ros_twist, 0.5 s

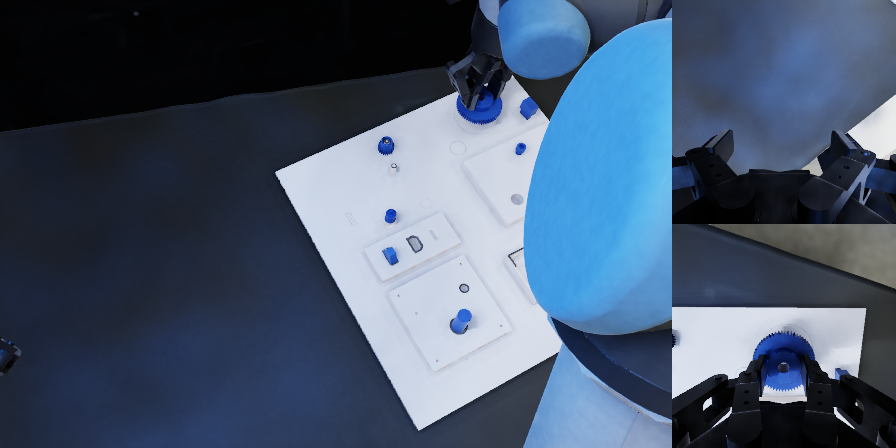R 622 -306 65, -1 0 -100, 26 -96 0, 31. L 334 241 304, -1 -1 -100, -68 -73 1, 85. Camera 148 -1 748, 43 -9 -90, -21 -98 0

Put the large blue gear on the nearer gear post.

right_twist: {linear: {x: -0.001, y: 0.001, z: 0.000}, angular: {x: 0.00, y: 0.00, z: 0.00}}
right_gripper: {position: 0.000}
left_twist: {linear: {x: 0.000, y: 0.000, z: 0.000}, angular: {x: 0.00, y: 0.00, z: 0.00}}
left_gripper: {position: 0.085}
